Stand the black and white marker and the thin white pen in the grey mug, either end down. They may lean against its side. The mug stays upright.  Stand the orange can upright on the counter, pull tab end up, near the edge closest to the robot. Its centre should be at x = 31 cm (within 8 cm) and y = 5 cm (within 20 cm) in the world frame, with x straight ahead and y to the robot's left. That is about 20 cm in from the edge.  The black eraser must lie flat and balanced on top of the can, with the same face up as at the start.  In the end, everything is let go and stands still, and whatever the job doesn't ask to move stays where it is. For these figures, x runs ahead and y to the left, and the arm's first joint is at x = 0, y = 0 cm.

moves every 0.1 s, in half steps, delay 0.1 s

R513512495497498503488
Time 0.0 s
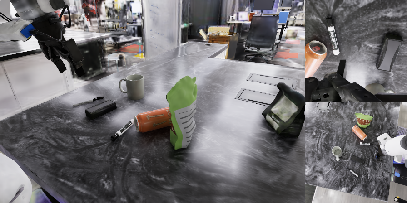C527 R440551389519597515419506559089e392497264

R524526490495498504488
R542544482492496508479
R557554480489494511489
R569560479490492513478
R574562480488490512488
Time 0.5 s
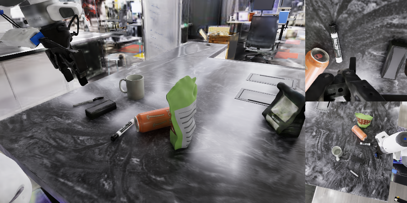C527 R444557386514598512419505558066e393496265

R577564481488490512477
R576564479488490512487
R574564480489492511488
R574564480489492511500
R572564481490492508500
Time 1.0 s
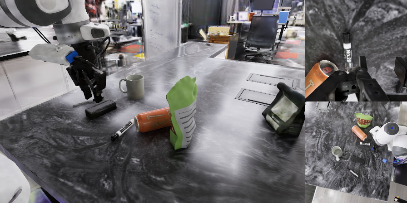C527 R455569381505600505416501554041e398491271

R567560483492492508500
R555548487493494505500
R546542490496494502500
R538536493
R532532493
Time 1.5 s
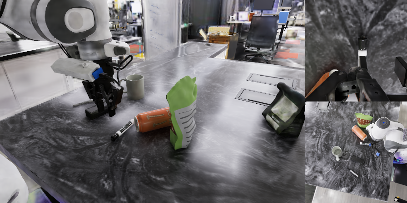C527 R464579378499600500415499552041e403486277

R529526492
R527522493
R524518494
R522520495
R520520496
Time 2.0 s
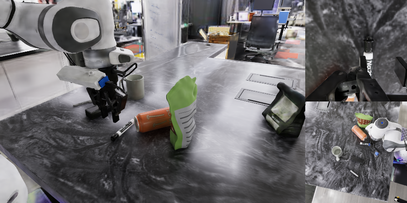C527 R466584378499600500414499552041e404485279

R518520497
R517514495
R517508495
R518504497
R518502497
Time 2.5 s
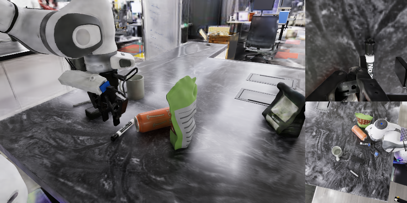C527 R466587377499600500414499552041e404485280

R518500497
R514502496
R510502498
R504500500
hold
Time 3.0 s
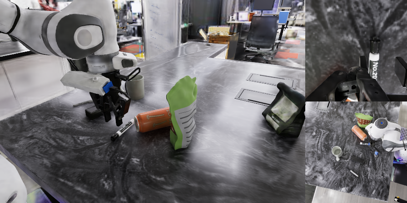C527 R468587377500600500414500551041e404485280

hold
hold
R498516501
R498532501
R498552501
R497564499
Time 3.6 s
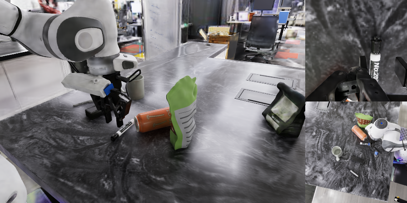C527 R468589377501600501414500551041e405484281

R497566499
R497562499
R496548502
R496538502
R496524502
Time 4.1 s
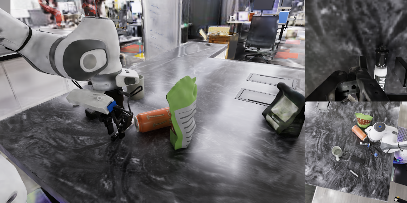C527 R469600377500600500414500551041e408483286

R494514502
R494506502
R494502502
R494502502501500502460
R494502502501500502460
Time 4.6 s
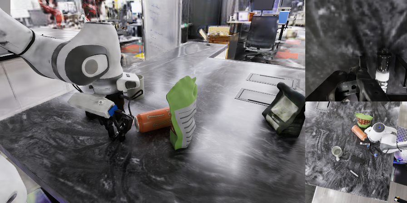C527 R469602377500600500414500551040e409482287

R494502502501500502461
R494504500499500503472
R494504500499500503483
R494504500499500503483
R494474500499500503483
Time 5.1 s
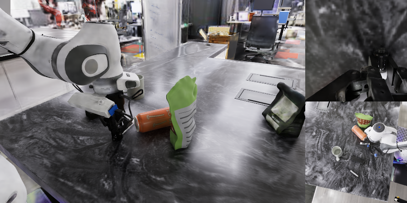C527 R469602377501600500414500551017e409482287

R492442501
R494410516501510508490
R496382532507518512490
R499382550511530521490
R501394558513540527490
R504412566512546534490
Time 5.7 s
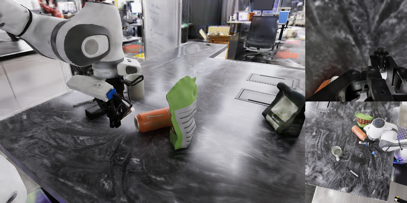C527 R468589382495600504417493556017e408483285

R506426571509548537490
R507434578506548539490
R509440583504546540490
R508442586500546541490
R509442588501546543490
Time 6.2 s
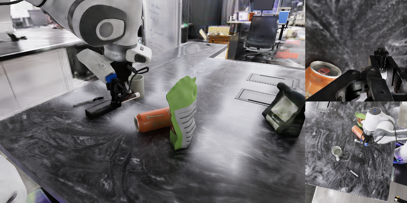C527 R468579393479597516436474572017e412481290

R509440588499544544490
R509440588498542546490
R509440588496542547490
R509440588494540548490
R509442589492540549490
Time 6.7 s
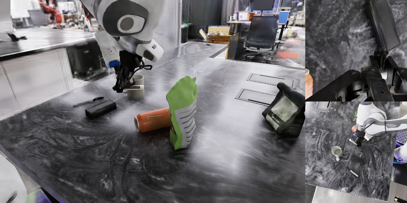C527 R469571409459587527467459585017e422479302

R508440590492538549490
R508440590490536550490
R508440590489534550490
R509440589487532551490
R509440589485532552490
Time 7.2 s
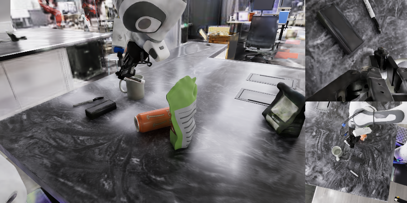C527 R469564425443574536500456590017e431480313

R511440589485530552490
R511440589483528553490
R510438587483526553490
R512438586482524555490
R513440581481520553490
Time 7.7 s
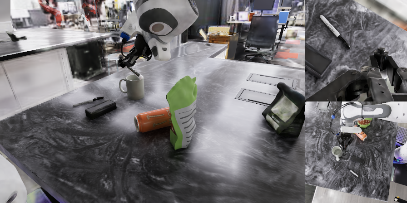C527 R470558439432559543526464590017e439483324

R514444574484516550490
R513450562485512541490
R511454552485510537490
R507456543486508534490
R506456534487506531490
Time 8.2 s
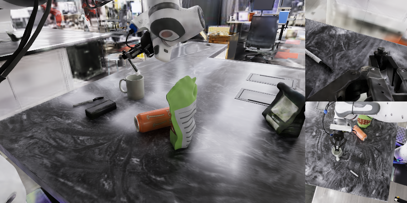C527 R471553453424544548544480587017e447489334

R505460528489504526490
R503462523490502524490
R503464516493500518490
R500470511491502521490
R501476508490502524490
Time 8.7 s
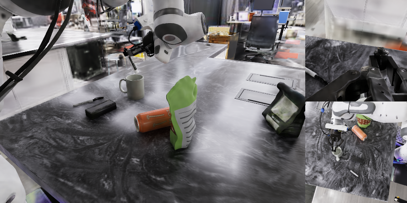C527 R471552458421536550550489586017e450492338

R500482506490502528490
R502480504490502524490
R503478501493500518490
R500472500495498513490
R499466498495498509490
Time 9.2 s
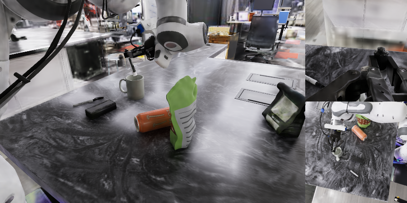C527 R472554460419529551553497585017e452494340

R499464498495498509490
R499464498497498508490
R501470497496498506490
R501482497
R499492498
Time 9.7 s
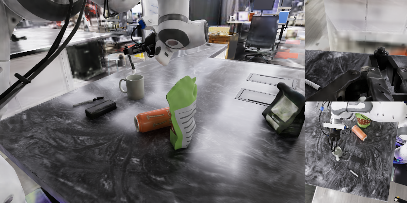C527 R472550460418528550552500585017e453494340

hold
R498504501
R498504501
R500504500
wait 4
R504520498
R505540496
R508564494
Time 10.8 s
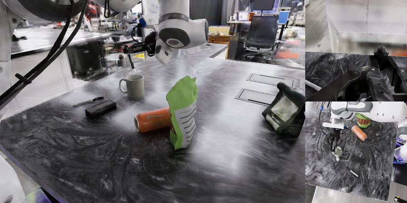C527 R472550460418527550552501585017e454495341

R510584492
R511594491
R511600489505500496490
R509592490504500494490
R507582491504500494490
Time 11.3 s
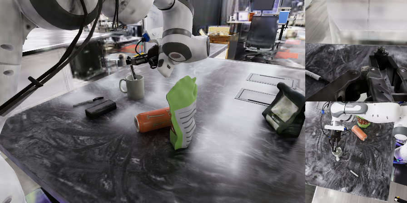C527 R474563459417526549551503586017e457498344

R506564493503502492490
R504552494503502492490
R502536495503502492490
R500526494503502492490
R500518494503502492519
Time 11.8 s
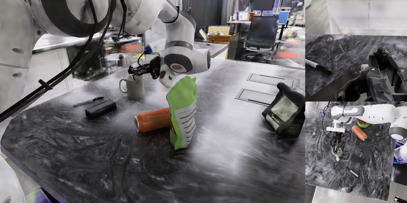C527 R475572458417525549551503586017e459501346

R498514494503502492519
R498514494503502492519
R498514494503502492510
R508500488502500495500
R517484480
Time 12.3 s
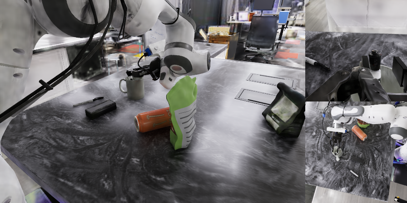C527 R475574459417526550552501586036e459501346

R533462469501496487500
R543444458501492478500
R513432460500484465500
R481426465501480456500
R444440476501474452500
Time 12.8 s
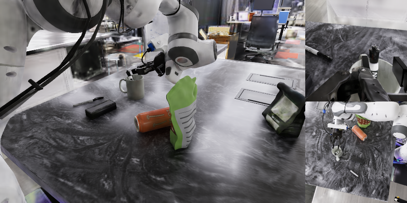C527 R480569454419535548549495587036e458498343

R422458485501474450500
R413478489501472450500
R410494488499472451500
R413502484500470452500
R414504482500470452500
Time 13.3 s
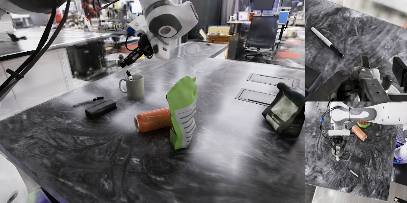C527 R467561452427559534529482594036e447490337

R418512480500470454500
R421518481498468455500
R425532482497466458500
R432542483497466458500
R442556485496464458500
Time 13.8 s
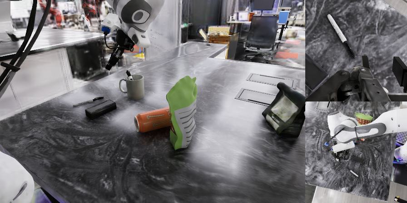C527 R451564451441578518503479598036e438486334

R451564486494462459500
R458566487493462462500
R468562490492466466500
R479552496494472474500
R488548498495476478500
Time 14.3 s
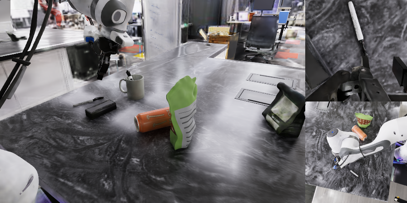C527 R441575448459591503476486596036e433486335

R496544502494478481500
R499540503495480483500
R497534503494482485500
R498526505495484489500
R500522506495484489500
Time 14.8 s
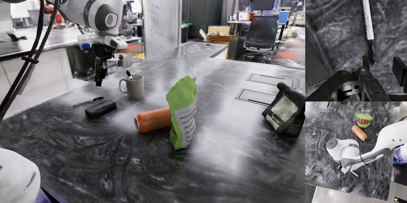C527 R439582447470595495463493593036e432487337

R504520509495484489500
R505520511495484487500
R503518512495486489500
R504512514497490493500
R504506514498494494500
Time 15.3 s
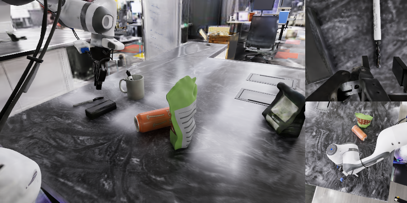C527 R438586446477597490455499589036e431488339

R506502515
R508500514
R505500513
R505500513
R505500511
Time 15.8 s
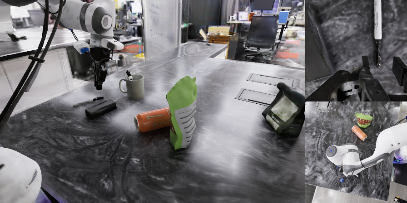C527 R438587446478597489454500589036e431488340

R503502507
hold
hold
R500496496
R500496494
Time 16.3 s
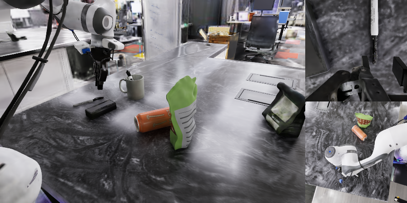C527 R439587448479597489453500588036e431489342

R500496494
R500498494
R498498496
R498498496
hold
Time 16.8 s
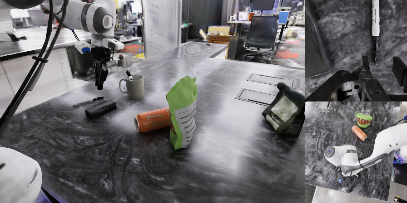C527 R439587448479597488453500588036e431489342

hold
R497514497
R496530495
R493552494
R492572497
R492578501
R493576503
R493562505
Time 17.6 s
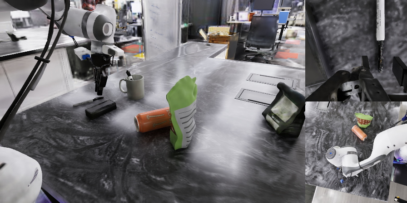C527 R438595446479597486453502588036e432490344

R495550504
R496534506506500500500
R498524505507500501500
R498516505507500501500
R498514505507500501500
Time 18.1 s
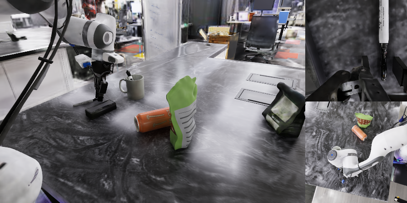C527 R437601446479597486453503588036e432491346

R498512505507500501464
R498512505505500502464
R496510502504500500468
R494506502503500501478
R494508500501500502489
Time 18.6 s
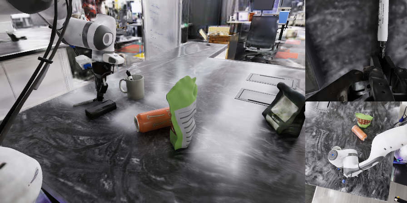C527 R438602447479597488453501588010e432491345

R495506498501500502493
R494474496501502502493
R495442498501502502493
R499400498508498494493
R507362497514496487493
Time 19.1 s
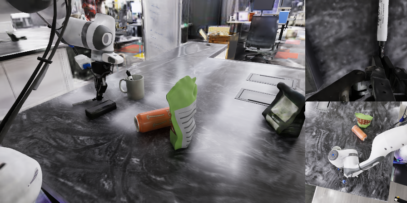C527 R437600448479597489452499588007e431490344

R516338496523494477493
R526330489530492468493
R534336483532490463493
R537344484535492459493
R539350486536492457493
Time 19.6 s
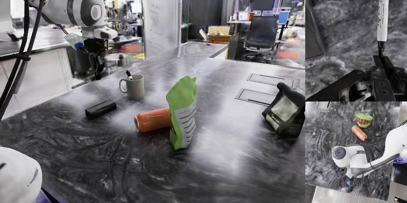C527 R440574450492599507446490584007e427484330

R543354488536494457493
R551358492536496457493
R559360495536496457493
R568378497536496457493
R578396500535498455493
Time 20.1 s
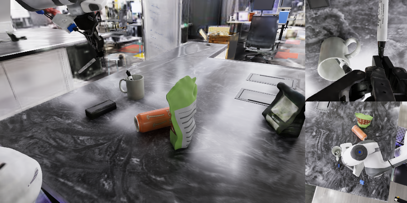C527 R447549451515594530437486576007e422480313

R591426501535498455493
R601450503535498455493
R604474504535498455493
R606486505533500456493
R599496504532500456493
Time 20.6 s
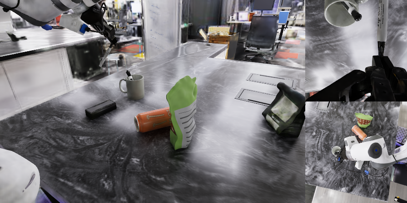C527 R463539454537577551429488569007e419479304

R587498505529500460493
R570496505525500468493
R557498506523502473493
R548498510520502476493
R542498513519504479493
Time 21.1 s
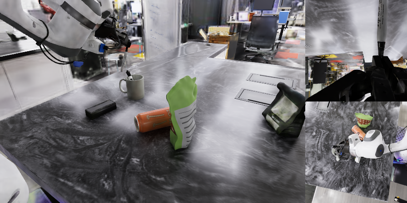C527 R476543454551558563425495566007e418479306

R539494514518504481493
R536488518515504485493
R532482519517502484493
R527478523517502484493
R525478524519502483493
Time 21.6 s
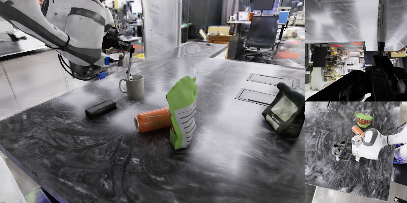C527 R479548453556549567424499565007e417479309

R526476526519504483493
R529470527518506486493
R529464527515506489493
R528462525512506493493
R527462523510506494493
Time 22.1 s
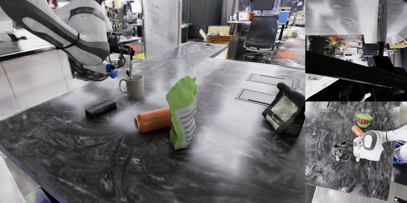C527 R479551453558543569423501564007e417480310

R527460523510506494493
R527460523510506494493
R522466521510504494493
R514476518507502497493
R506488510
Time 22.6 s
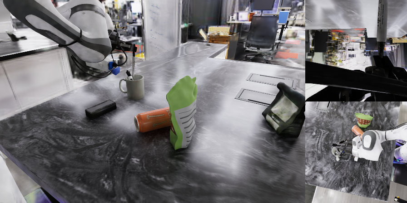C527 R482547455561539570424500566007e418480311

R502496504
hold
R498502496
R498502496
R498502496
R498502496
R498502496
R498502496
R498502496
R498502496
R498522494
R494540492
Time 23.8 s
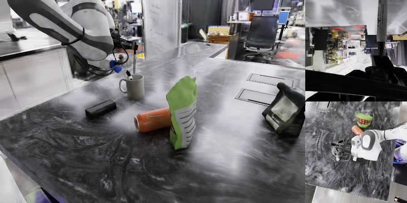C527 R483546456561537570425500566007e419480312

R494564490
R494580490
R492588492
R492592492
R493584494
